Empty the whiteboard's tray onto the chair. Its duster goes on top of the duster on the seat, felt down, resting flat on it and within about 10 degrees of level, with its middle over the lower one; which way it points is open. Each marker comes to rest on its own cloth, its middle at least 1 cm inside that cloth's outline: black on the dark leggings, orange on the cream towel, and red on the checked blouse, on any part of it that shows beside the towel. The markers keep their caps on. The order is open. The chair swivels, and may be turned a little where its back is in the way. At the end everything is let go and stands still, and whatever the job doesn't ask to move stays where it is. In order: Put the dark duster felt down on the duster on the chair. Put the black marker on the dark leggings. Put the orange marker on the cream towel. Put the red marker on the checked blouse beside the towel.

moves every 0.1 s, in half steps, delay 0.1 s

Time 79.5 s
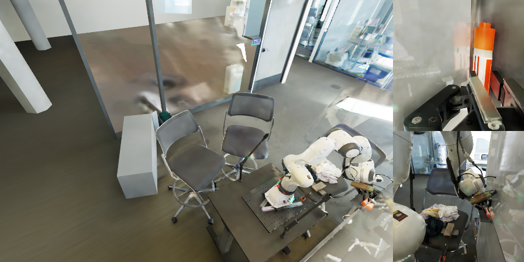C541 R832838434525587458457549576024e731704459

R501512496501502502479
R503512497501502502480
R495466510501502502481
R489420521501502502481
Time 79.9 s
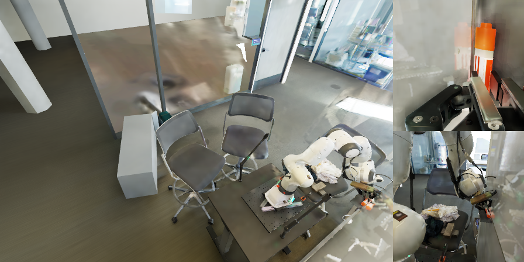C541 R832838434525587458457549576020e730704458

R487422522
R487430517
R484454514
R480478509
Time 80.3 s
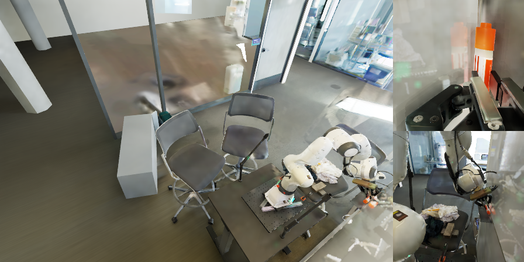C541 R833830435526587458458549576019e727702458

R480490509
R483490511
R486488509
R492488507
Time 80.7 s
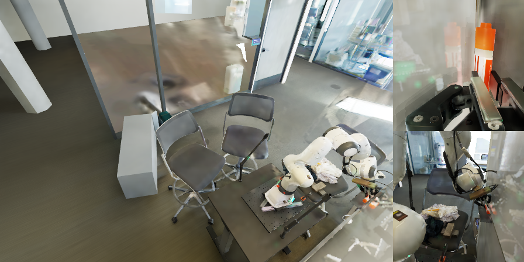C541 R831830436524588458457548576019e725701458

R496490501
R497496499
hold
R501504497
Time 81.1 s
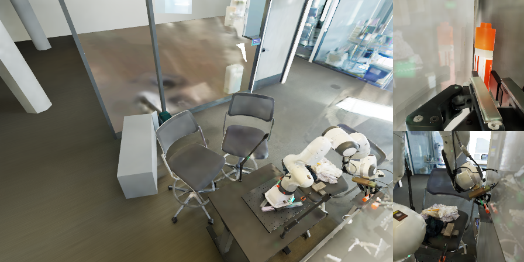C541 R830828437524588458457548576019e723700458

R503504497
R504502499
R504502499
R504502499
R504502499
R506502498
R506502498
R493498526503504501490
R479496554505510502490
R467492578508514504490
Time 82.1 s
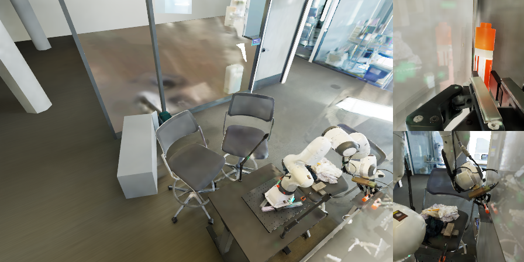C541 R830828438523588459457547577019e723699458

R470488569505512502490
R465486573506514500490
R457488575507516502490
R450490584510520503490
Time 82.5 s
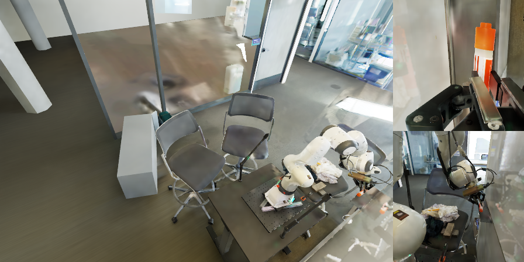C541 R827828448519590461460543581019e722699460

R459490568507516502490
R462498571507516502490
R461506574507518502490
R458512583510522503490
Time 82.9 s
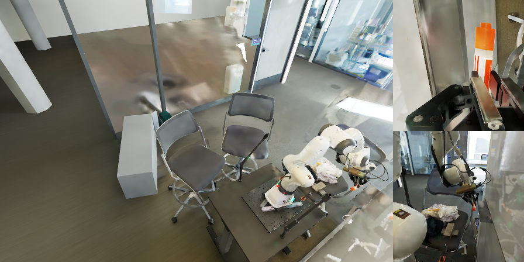C541 R822828459515592464465539585019e720698462

R467510566507518502490
R470518569507518502490
R472526570507520502490
R472536581510524503490
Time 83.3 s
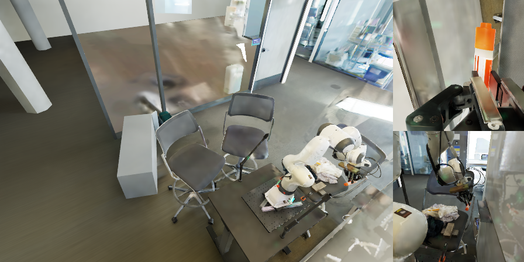C541 R818830470511594468471534590019e720698464

R479532565508520504490
R482536568506520504490
R486536571506520504490
R487540581508522504490
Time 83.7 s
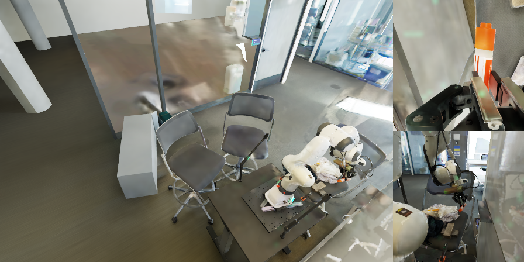C541 R813834480506596472478528593019e721699466

R492534567505518502490
R491536569505518502490
R493540573506520504490
R490544583508524504490
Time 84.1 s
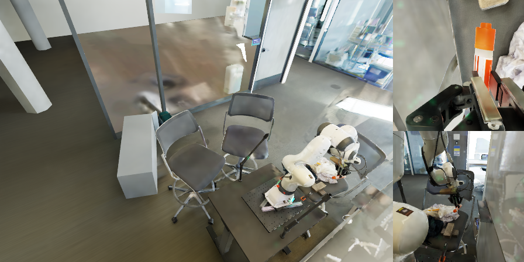C541 R810839489503597476484524596019e723701469

R494536566505518502490
R496548563505516502490
R495560562505516502490
R495568562505516502490
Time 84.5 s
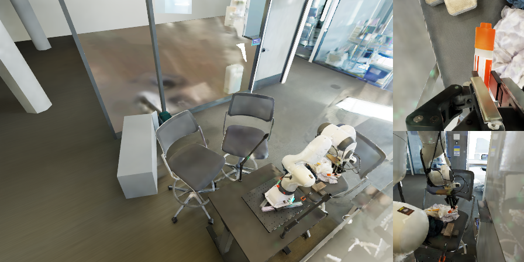C541 R808844499499598480491520598019e727704472

R500576553504512499490
R504576541501510497490
R507570531499506498490
R509558524499506498490
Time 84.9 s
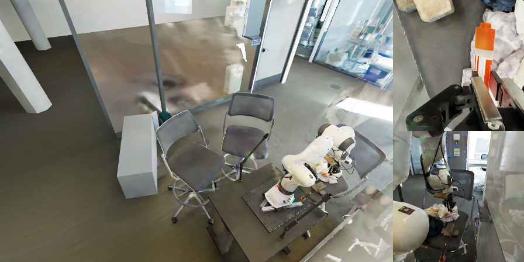C541 R805852505496598483495517598019e731708475

R511548519
R513536517499504496490
R512532515498504494490
R511528513498504494490
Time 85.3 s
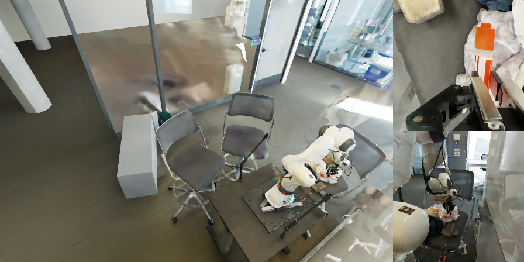C541 R805860507495598483496517599019e735712478

R510528511498504494490
R512528509498502494490
R513528506
R512524504496502495490
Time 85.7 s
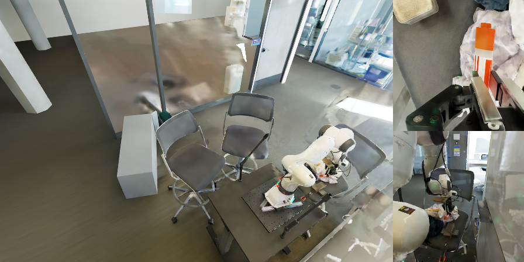C541 R805863509495599484496516599019e737714479

R512518504496502495490
R512512504496502495490
R512510504496502495490
R512508504496502495490
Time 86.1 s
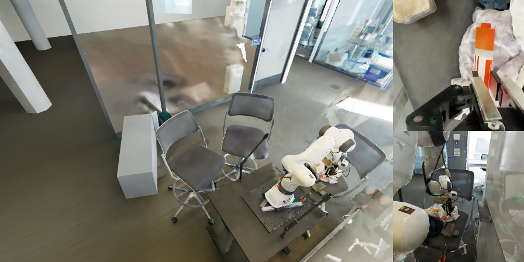C541 R805864509495599484496516599019e738715479

R511510502496502495490
R510508503
R507508502
R504506501
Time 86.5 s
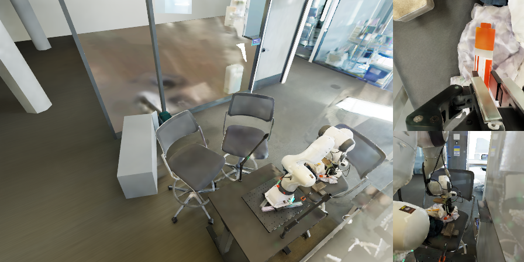C541 R806865509496598483497517598019e738715480

R504504499
hold
hold
hold
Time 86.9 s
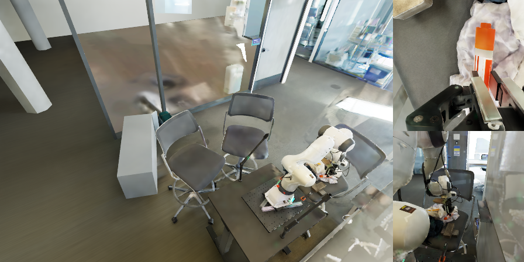C541 R806865509497598482498518598019e738716481

hold
R499500498500500500518
R499500498500500500518
R499460498500500500518
R497418499500500500510
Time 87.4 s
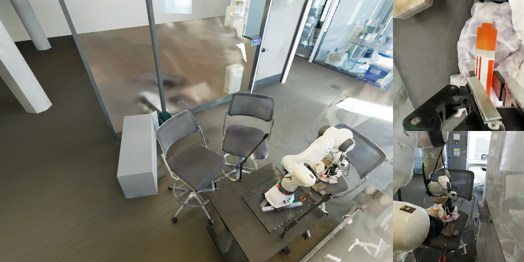C541 R806865509497598482498518598031e738715481

R480378497504496501500
R458348490505490502500
R421342482510482503500
R417380482510484505500
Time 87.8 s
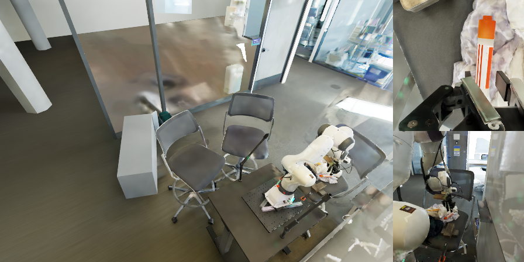C541 R808854510500599483496517598037e733710478

R396390472513482506500
R384396468514478508500
R372388466515472507500
R396408472512478504500
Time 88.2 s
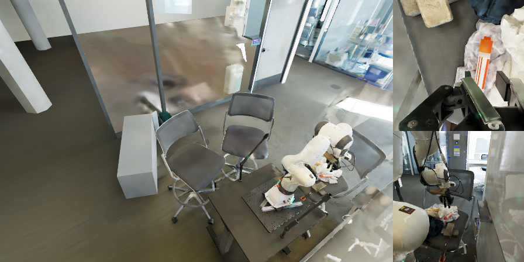C541 R799840508500599488487512598037e719699471

R393402469511478502500
R386396467514476503500
R376388464516472503500
R369378463518470502500
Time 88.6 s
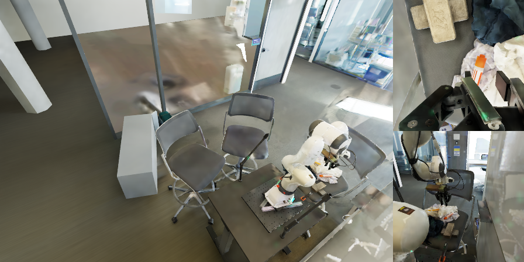C541 R788827505501600493477506597037e703692464

R395404468513476502500
R422436478509484501500
R446468486505490502500
R460488495503494503500
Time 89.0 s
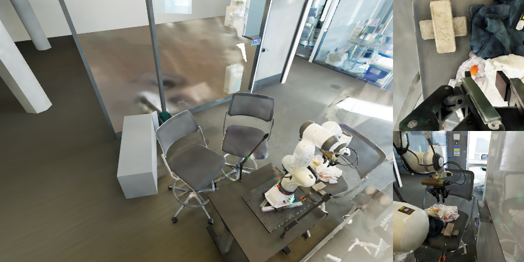C541 R777815501502600498468502595037e685689457

R468498499504496505500
R473498501504496505500
R477494502
R485490501
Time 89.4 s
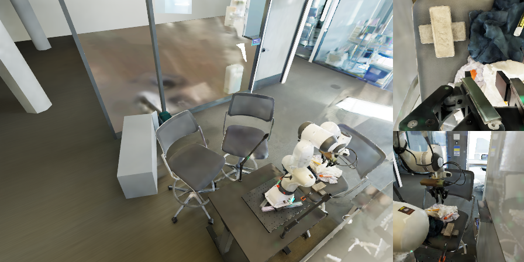C541 R774815501500600499466501594037e682689456

R492490501
R496494501
hold
hold
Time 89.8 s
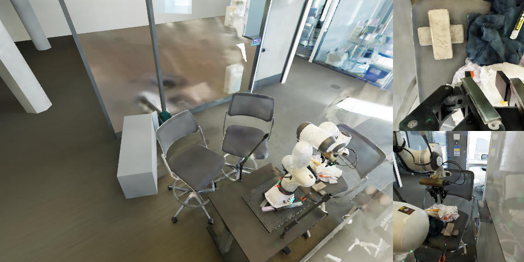C541 R773813501500600500465500594037e680689455

hold
R502504499
R503502501
R503502501
R504502501
R504502501
R504502501
R504502501
R504502501
R504502501
R504500501
R504500501
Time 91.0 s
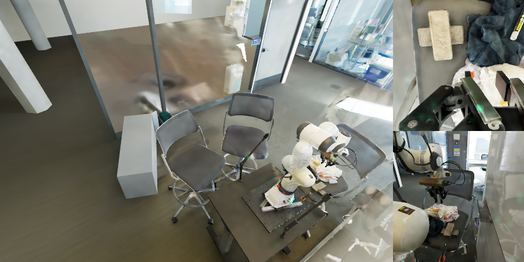C541 R772814501500600500465500594037e680689455

R504498501
R504498501
R504498501
hold
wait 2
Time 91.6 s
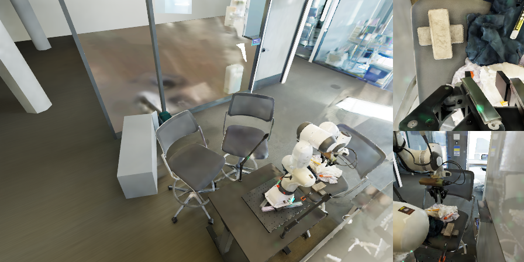C541 R773814501500600500465500594037e680689455

done
